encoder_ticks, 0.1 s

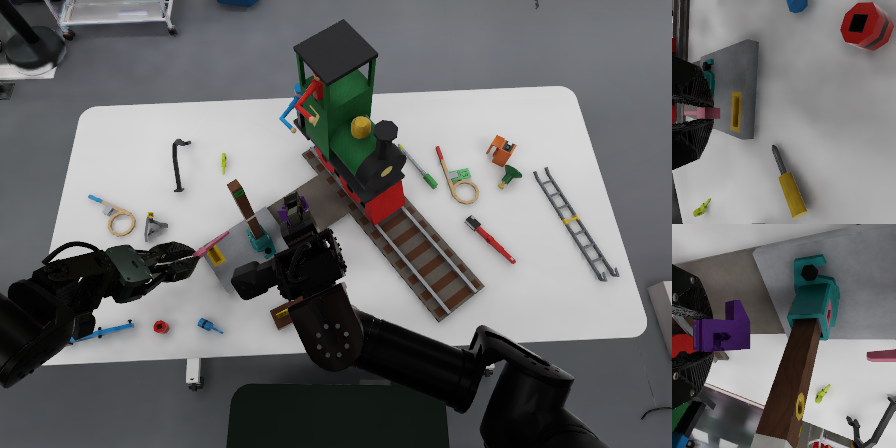R joints -33 -9 70 -91 79 45 56, 524 70 79, 74 16 -66, 56 40 72, 28. L joints -13 78 -39 -110 -128 -18 18, 428 272 67, 46 -53 -71, 76 66 0, 11. Camera 161 -12 856, 39 1 -92, 0 -100 -1
1669,1941,2847,1015,2951,2556,2689,28,1902,2937,1599,799,586,1838,2256,11

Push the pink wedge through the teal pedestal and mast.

1666,1940,2851,1018,2949,2558,2688,0,1915,2937,1586,791,559,1860,2266,0
